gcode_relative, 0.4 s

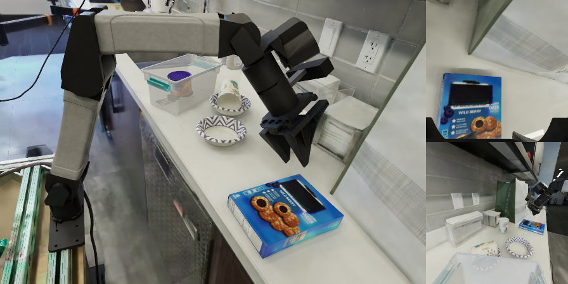R 433 -205 155, 55 -38 -75, 5 -88 48, 48. Camera 111 -522 463, 35 75 -56, 92 -37 9

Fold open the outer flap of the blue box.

G91 G1 X-0.4 Y-0.1 Z-0.2 A0.2 B0.2 C0.2 S51.8
